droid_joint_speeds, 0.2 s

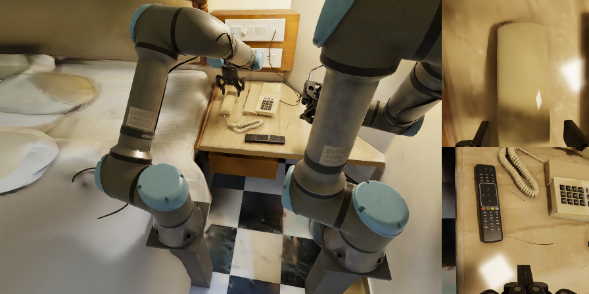R joints 72 -84 142 -163 -63 259, 469 -131 151, 37 39 -85, 93 -13 34, 0. L joints 75 -42 80 -126 -89 -7, 736 193 44, 1 0 -100, -14 -99 0, 75. Camera -338 3 851, 65 17 -74, 16 -98 -8

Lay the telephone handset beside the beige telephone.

[0.00, 0.00, 0.00, 0.00, 0.00, 0.00, 1.00, 0.00, -0.17, -0.04, 0.22, 0.00, 0.00, 0.15]
